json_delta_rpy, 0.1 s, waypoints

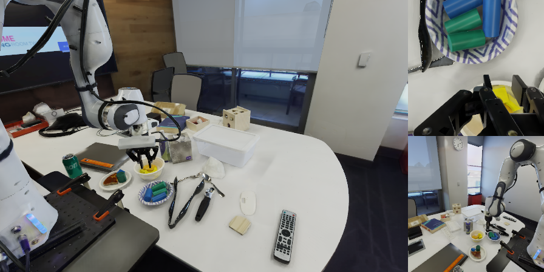R 420 -7 129, 0 -1 -100, -60 80 0, 31. Camera -60 -619 642, 75 47 -46, 51 -86 -4

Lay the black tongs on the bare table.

{"arm": {"position": {"x": -10.7, "y": -87.6, "z": 9.2}, "rotation": {"roll": 0.7, "pitch": 0.0, "yaw": -13.6}}}
